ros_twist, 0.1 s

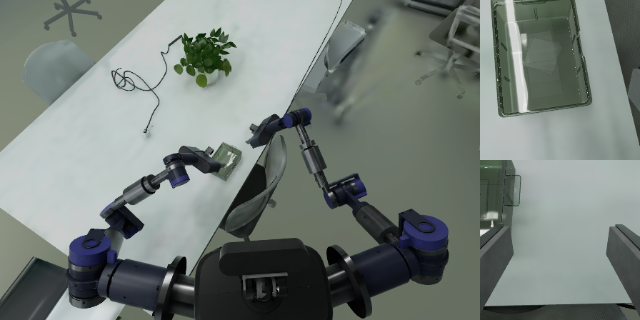R 651 -34 127, 32 45 -83, 84 -55 3, 54. L 514 139 177, 41 -41 -82, -66 -75 4, 89. Camera -91 33 1286, 47 0 -88, -5 -100 -2

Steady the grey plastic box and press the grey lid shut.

finished: true
